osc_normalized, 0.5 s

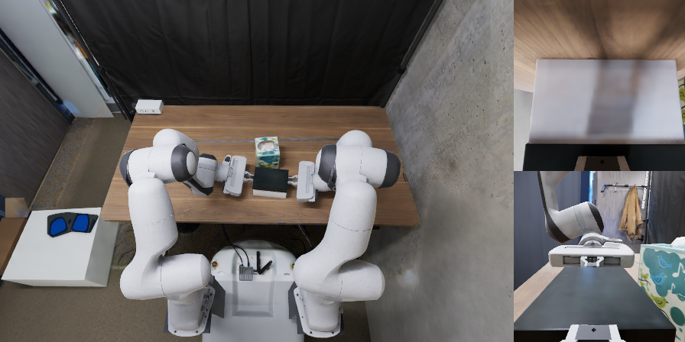R 472 -163 81, 14 97 -18, 99 -14 1, 0. L 488 19 78, -11 -98 -18, 99 -11 0, 0. Camera -148 -31 1191, 52 2 -86, 1 -100 -2

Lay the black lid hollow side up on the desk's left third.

[0.001, 0.001, 0.154, 0.002, -0.007, 0.005, 1.00, 0.003, -0.009, 0.161, 0.000, 0.000, 0.000, 1.00]
